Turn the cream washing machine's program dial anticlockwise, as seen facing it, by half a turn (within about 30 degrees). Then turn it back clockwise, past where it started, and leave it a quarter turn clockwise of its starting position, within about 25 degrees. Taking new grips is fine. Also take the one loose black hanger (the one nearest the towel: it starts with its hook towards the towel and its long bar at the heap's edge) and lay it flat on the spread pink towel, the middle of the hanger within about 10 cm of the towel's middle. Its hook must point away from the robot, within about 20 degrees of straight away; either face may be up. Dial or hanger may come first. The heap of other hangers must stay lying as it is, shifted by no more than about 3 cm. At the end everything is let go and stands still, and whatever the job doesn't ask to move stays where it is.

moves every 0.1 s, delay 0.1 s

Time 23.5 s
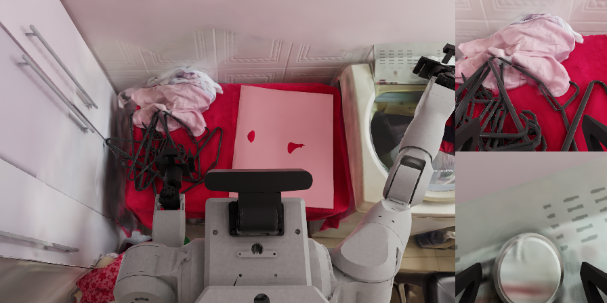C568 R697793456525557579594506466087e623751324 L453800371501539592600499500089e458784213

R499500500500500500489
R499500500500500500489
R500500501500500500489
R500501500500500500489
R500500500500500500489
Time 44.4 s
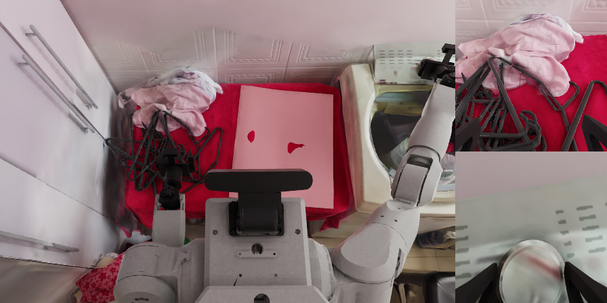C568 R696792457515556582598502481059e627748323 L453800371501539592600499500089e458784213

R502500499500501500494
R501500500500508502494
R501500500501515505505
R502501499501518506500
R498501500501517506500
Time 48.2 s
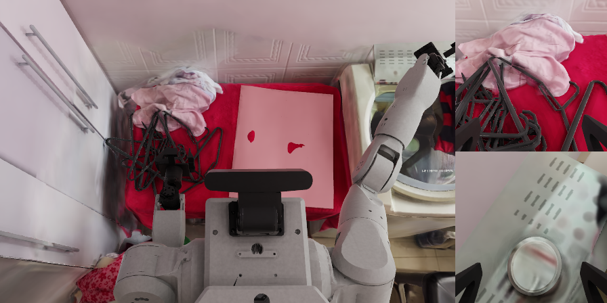C568 R693781453549566557559524423088e604754333 L453800371501539592600499500089e458784213

R493482487499491497500 Le492500500
R480486483498488497500
R478489483498488498500
R475500483498491498500e506523471
R469503484498491498500e505524469
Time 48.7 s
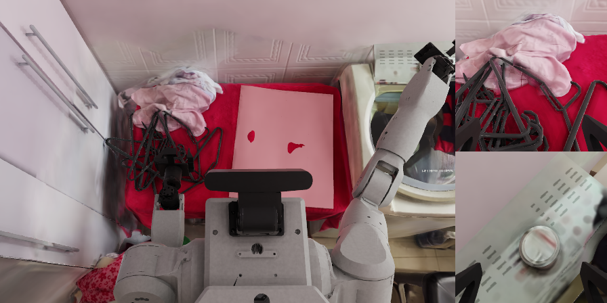C568 R685773447541565564571521433088e605763324 L452800371500539592600500500089e456784213

R468503481498490497500
R482505485498494498500
R479504487499494499500
R471502486498492499500
R468499482498490497500e535508456
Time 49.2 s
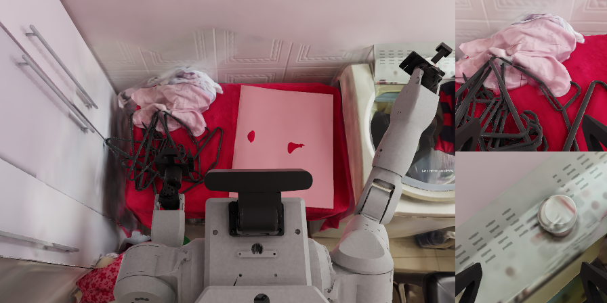C568 R669774442531565569581519445088e609771311 L452800371500539592600500500089e456784213

R488503482498495496500
R489502482498495497500
R477500484499493498500e521501472
R462498485499489498500
R481502486498493497500
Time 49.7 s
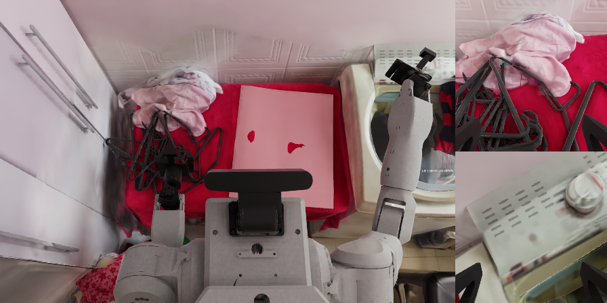C568 R655774434523566571589515457088e620773296 L452800371500539592600500500089e456784213

R484503485498495497500e520496478
R475502485498492498500e523494476
R467497484499490497500
R481501487499494498500 Le495500500
R478503487499494499500e521491482 Le495500500
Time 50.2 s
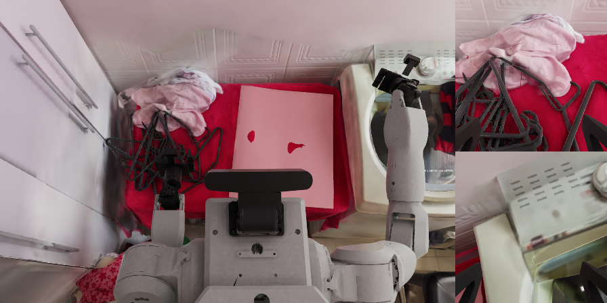C568 R645774428518567572593511466088e628771286 L452800371500539592600499500089e456784213

R471503485498491498500e527486479
R467501481498489497500
R483497487500494497500
R479500489499494498500e522485488
R470502486498492499500e527480487
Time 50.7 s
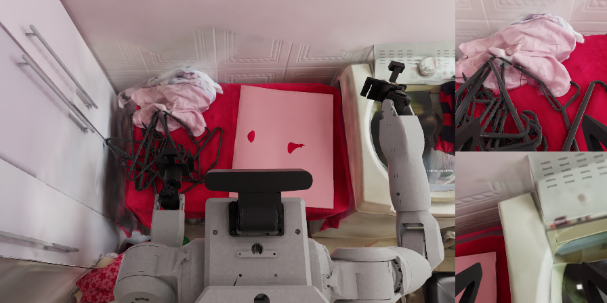C568 R632776422511568572597509478088e635768278 L452800371500539592600500500089e455784213

R466501481498489497500e528478485
R484496488500494497500
R481499489500494498500 L495499501
R472502486499492498500e521480494 L491497502
R462504482498490498500e526473494 L489496503
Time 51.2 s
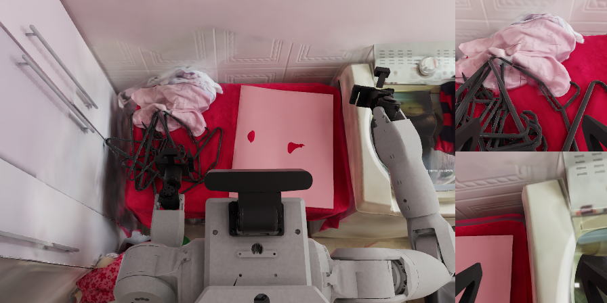C568 R617776416502569572599506491088e644761274 L451799371500539592600499500089e454784213

R478501487498493498500e526472497 L491497503
R484494490500494497500 L490496504
R477497488500492497500 L486495504
R465500484499490498500e515480501 L480494505
R473502488498493499500e517476504 L487495504
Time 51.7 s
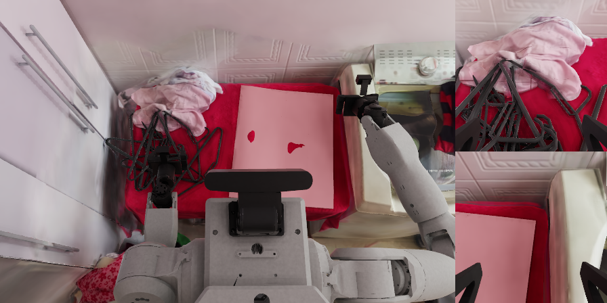C568 R602779408494572569600503506088e651752273 L444797373499539592600500501089e451785215

R481498490499493498500 L489496504
R483490494502493496500 L486495505
R468497486500490498500e509485507 L482494506
R473502487498493500500e510482507 L486496505
R477500489499493499494 L489497504
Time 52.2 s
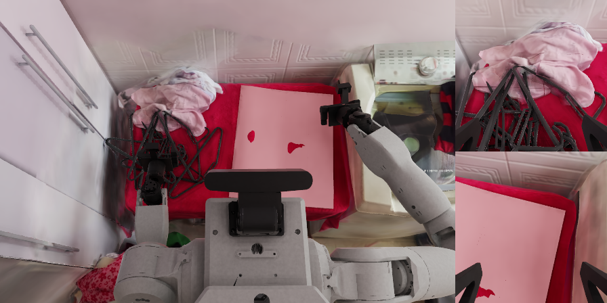C568 R587783399484576563598503521088e655746275 L436794375499538592600500501089e447786217

R480492494501493497494 L487497504
R467497487500490498489 L482495505
R473502487499493499489e505489510 L485495504
R474503488499493499489e505487512 L496498502
R475497490499492498489 L501502501
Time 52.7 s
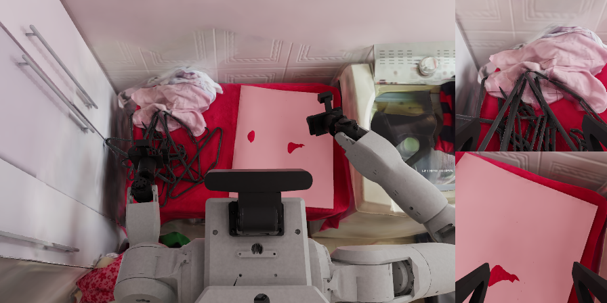C568 R576785393479578559595501532070e656744278 L430792377499538592600500501089e444786219

R473492492501491497489 L502502500
R477498491500493499489 L502502500
R472504487498493500489e500495513 L502501500
R470505485498492498489e500493516 L502501500
R466501486499490497489
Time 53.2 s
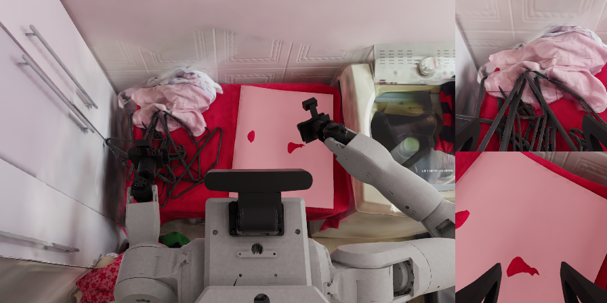C568 R564787387475580554590498544048e656743282 L430793377499539592600500501089e444786219

R477492495501493499491
R477496494500493499495
R470504486498491498500e496497518
R462507482497490498500e494497523
R473498491500493499500e497492521
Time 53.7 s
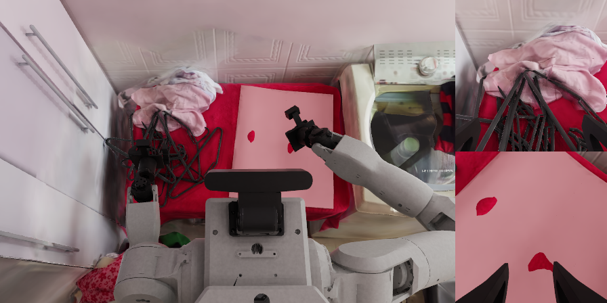C568 R551790380471583548583496556039e653743289 L431793377500539592600500501089e444786219

R474494495501493499500
R471498491500492499500
R466505485498490498500
R471505486498492499500e493496521
R473503487499492499500e494492524
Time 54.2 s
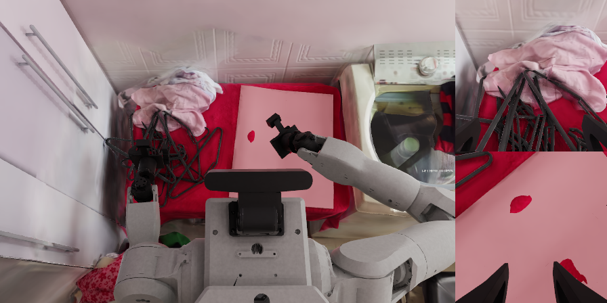C568 R537792373467585541574496567039e649744297 L431793377500539592600500501089e444786220

R473498492500492499500e492492526
R469497493500491498500
R474498494500493499500
R472503489499493499500
R472508485498492498500e486495526
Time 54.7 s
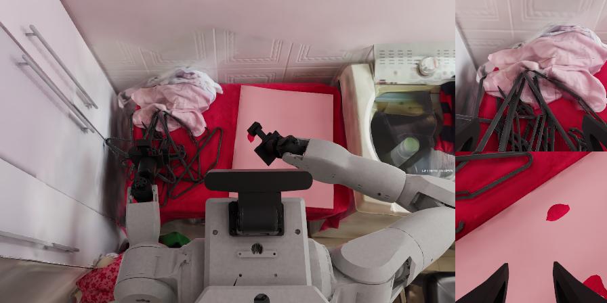C568 R525793368464586535565496576039e644744307 L431793377500539592600500501089e444786220

R468508484498490497500e483492532
R473498494500493499500e487488530
R472496497500493500500
R471500493500492499500
R467507486498490498500
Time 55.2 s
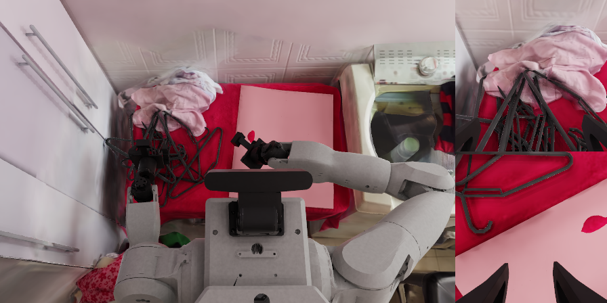C568 R514796362464589528554496584039e637742318 L431793377500539592600500501089e444786220

R473504486498492499500e481488529
R473500490499493499500e480487530
R471498495500492498500
R468502493500491498500
R472503488499492499500
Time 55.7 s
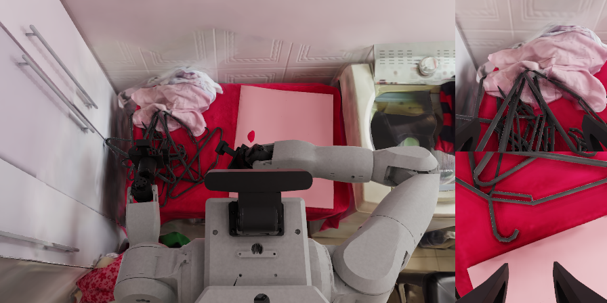C568 R500800356463591519542498591039e627739330 L431793377500539592600500501089e444786220

R479504487499494499500e480488523
R482503491499495499500e482485523
R483498499500496499500
R482496500501496500500
R486501495500496500500
